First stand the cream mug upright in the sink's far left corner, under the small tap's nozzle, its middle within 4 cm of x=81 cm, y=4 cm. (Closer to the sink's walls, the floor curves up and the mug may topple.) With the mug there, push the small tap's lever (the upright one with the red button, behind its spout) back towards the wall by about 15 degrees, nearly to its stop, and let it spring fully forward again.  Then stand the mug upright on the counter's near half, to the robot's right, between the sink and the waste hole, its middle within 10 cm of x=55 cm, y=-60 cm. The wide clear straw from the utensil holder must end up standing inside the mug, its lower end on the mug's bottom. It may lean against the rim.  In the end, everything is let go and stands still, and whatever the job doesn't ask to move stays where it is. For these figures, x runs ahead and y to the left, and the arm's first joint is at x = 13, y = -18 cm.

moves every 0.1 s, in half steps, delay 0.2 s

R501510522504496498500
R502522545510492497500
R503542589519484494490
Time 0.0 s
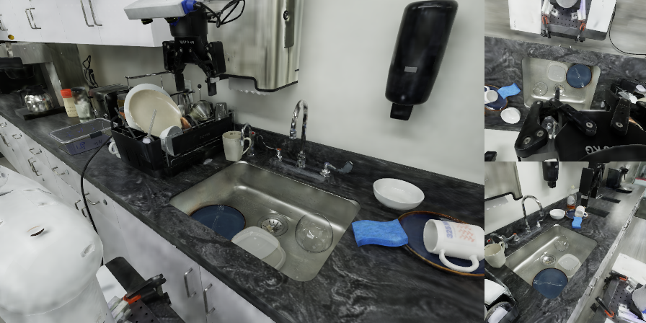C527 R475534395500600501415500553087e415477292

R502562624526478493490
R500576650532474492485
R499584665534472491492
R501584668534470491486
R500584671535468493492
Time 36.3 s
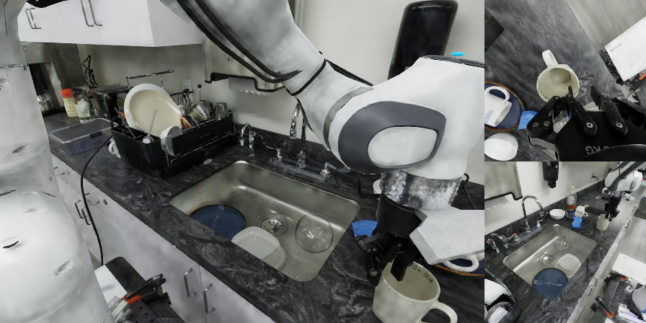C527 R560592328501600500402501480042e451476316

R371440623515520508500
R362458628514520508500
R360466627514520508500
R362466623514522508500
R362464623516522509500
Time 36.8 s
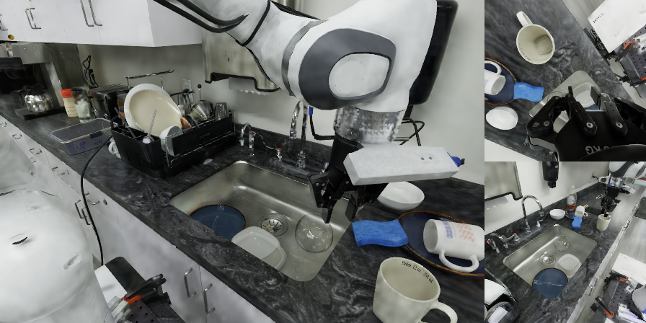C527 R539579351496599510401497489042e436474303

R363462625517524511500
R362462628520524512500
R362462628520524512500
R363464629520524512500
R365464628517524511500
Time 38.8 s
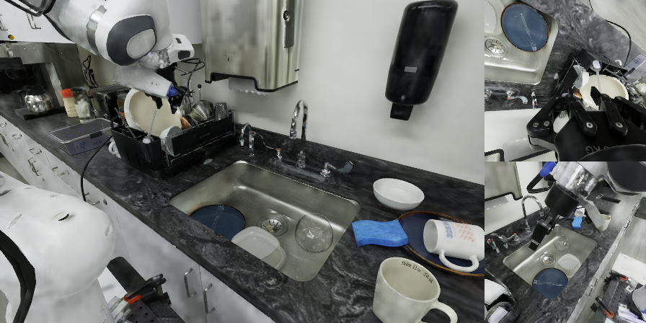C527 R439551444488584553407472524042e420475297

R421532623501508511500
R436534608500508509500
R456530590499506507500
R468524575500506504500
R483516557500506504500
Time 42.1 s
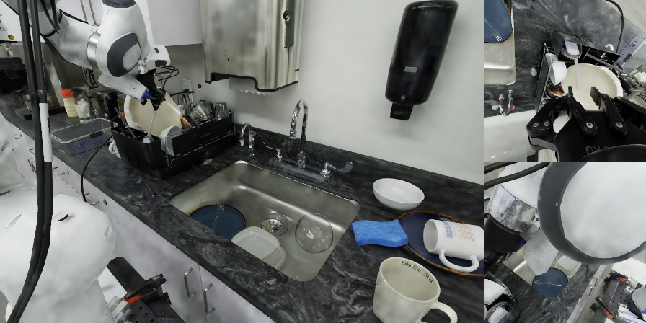C527 R421557468487582556410467528042e425473320

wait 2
R497518511
R493534520499498503500
R490554535
R487570551
R481576558
R479574562
R480558559
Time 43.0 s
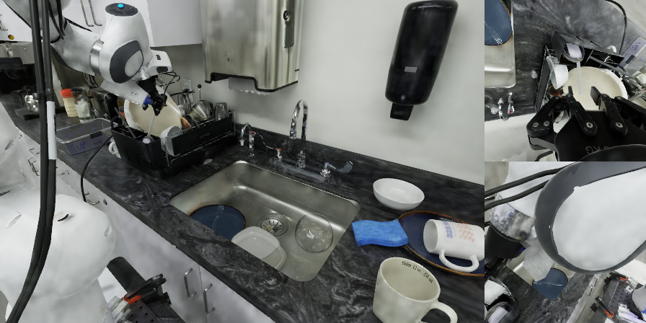C527 R421564469487583555410467529042e426474324

R481542553500500504500
R484524545
R486510537
R488504532
R488502527
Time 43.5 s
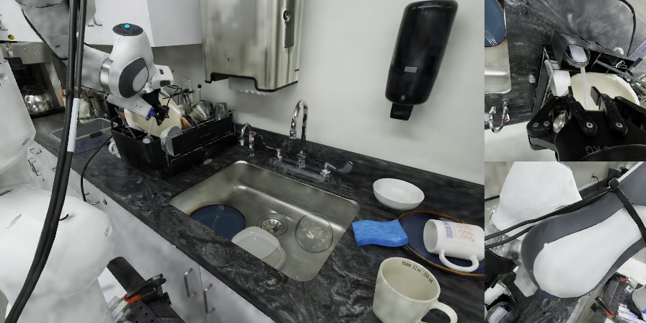C527 R420572474487584553410467529042e429475333

R488502525
R488504525
R492504523
R493506517
R499504510
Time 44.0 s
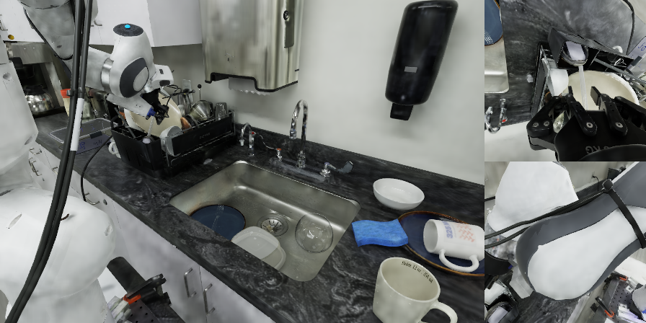C527 R418572476486583554410466529042e429476334

R500502504
hold
R501496497
R500496496
R502498495
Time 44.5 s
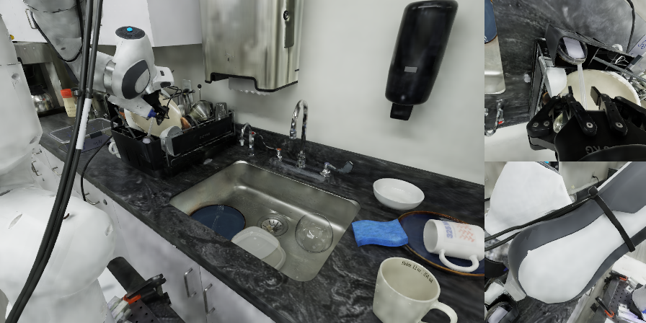C527 R418573478485583555411465528042e430476337

R502498495
R502498495
R502498495
R502498495
R502498495
R502498495
R502498495
R502498495
R502500495
R502502495
R502502495
R502502495
R501502497500500500460
R501500497500500500460
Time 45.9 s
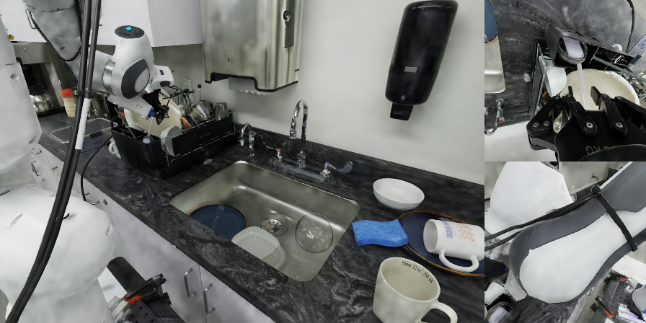C527 R418573477486583555410466528042e430476336

R500500500500500500462
R500500500500500500471
R501500502500500500481
R501500502500500500490
R501500502500500500491
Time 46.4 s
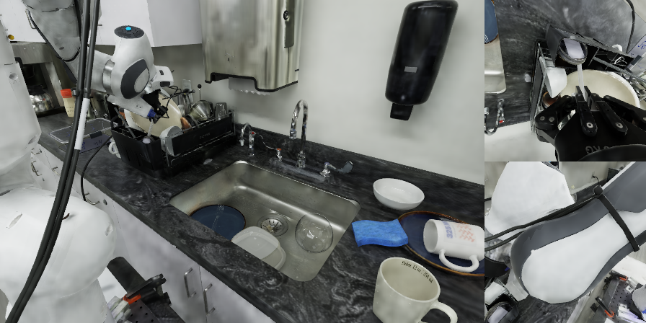C527 R418573477486583554410466528010e430476336

R500500500500500500491
R500500500500500500491
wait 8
R503490501
R505482502
R510472501
R510466501
R510462501
R511460503
R512458505
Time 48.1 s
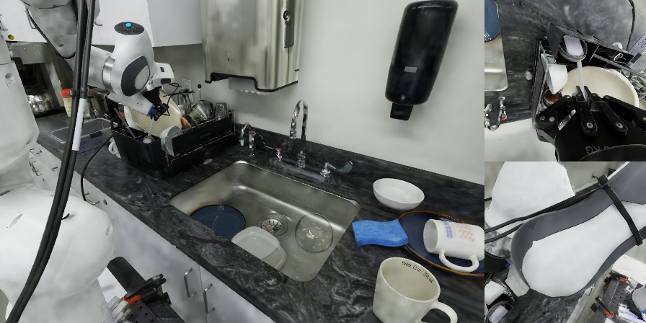C527 R420570477487582555410466529010e429476334

R513458507
R513456507
R513454507
R515454508
R515454508
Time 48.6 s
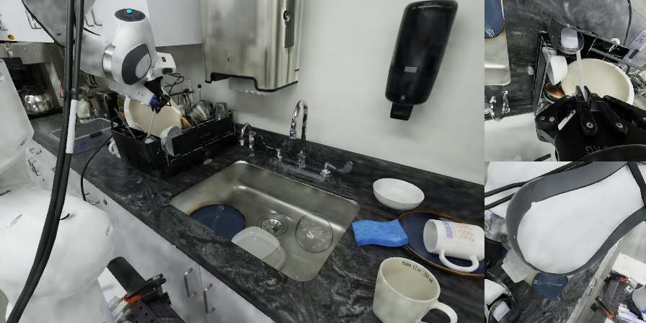C527 R422562477487582555411466529010e429475331

R516454509
R516456509
R516456509
R518456508
R518454508
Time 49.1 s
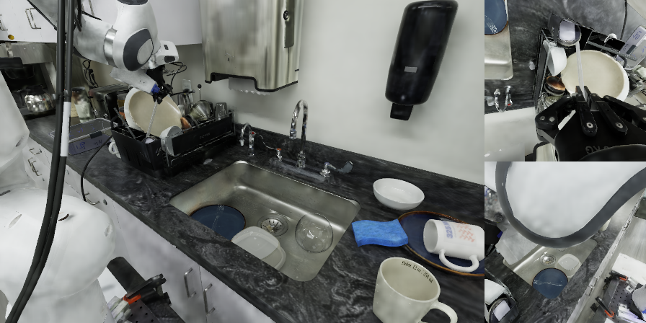C527 R425554478487582555411466530010e428474328

R518452508
R528432510
R537414509498494501491
R564412474
R583420439
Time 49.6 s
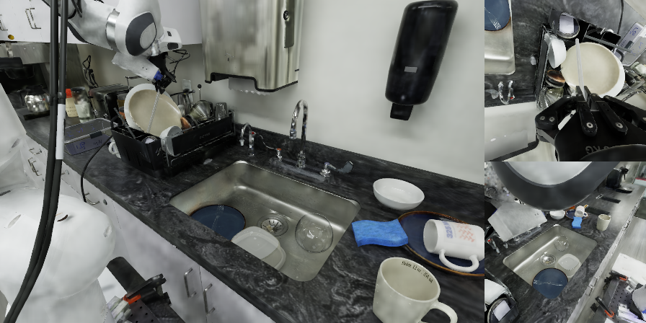C527 R430543478487582555411465530010e428474325

R599446402497496499491
R604468377497498499491
R609492365495502498491
R612508364492504498491
R616516366489506497491
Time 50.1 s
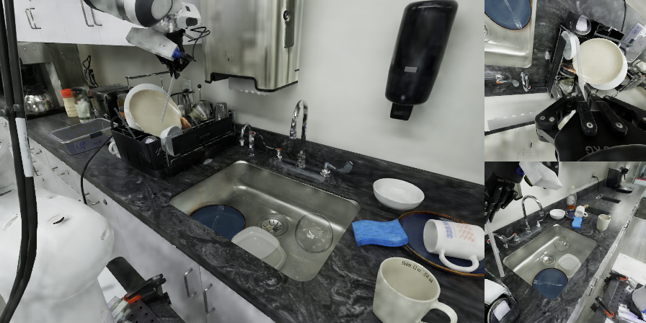C527 R448532466488583554411467531010e427473315

R619520371489506497491
R621520375488508495491
R625520377487508493491
R625520377486508492491
R627518378486508492491
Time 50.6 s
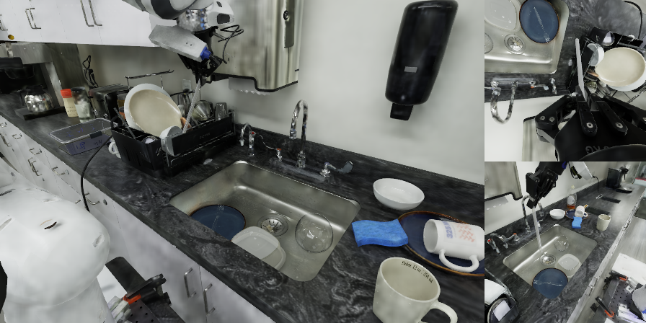C527 R473534441493587549413470540010e423474302

R627518378486508492491
R628518380486508492491
R629516382486506492491
R630516384486506492491
R630516384486508492491
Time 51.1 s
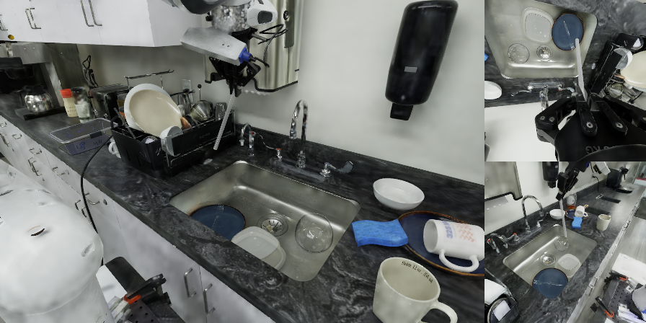C527 R498537418500590543416477550010e421474297

R631514385485508492491
R635514388485508492491
R638512390485506492491
R645512394483506493491
R650514395481506494491
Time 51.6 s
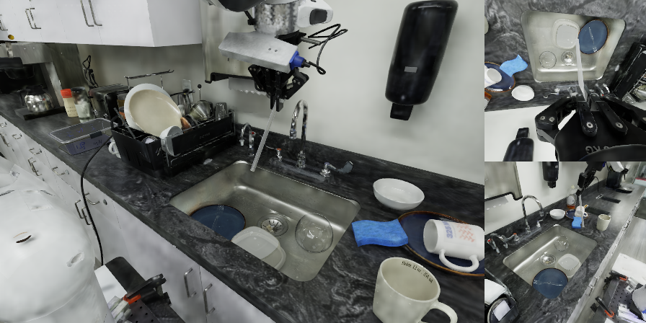C527 R524541391509593536421485559010e423474297

R653514396481508494491
R655514395482508496491
R656514394482508496491
R658514393481508494491
R657520396481506494491
